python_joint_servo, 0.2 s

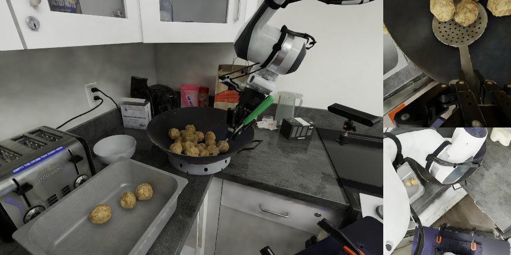R joints 9 6 -21 -134 37 126 136, 479 -3 180, -2 47 -88, 9 -88 -47, 17. Camera 47 362 492, 80 -39 -46, -44 -90 1
arm.servo_j([0.159, 0.105, -0.363, -2.339, 0.637, 2.192, 2.365])
arm.gripper.move(0.017)

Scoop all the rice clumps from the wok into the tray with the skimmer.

arm.servo_j([0.173, -0.028, -0.353, -2.504, 0.810, 2.380, 2.220])
arm.gripper.move(0.000)
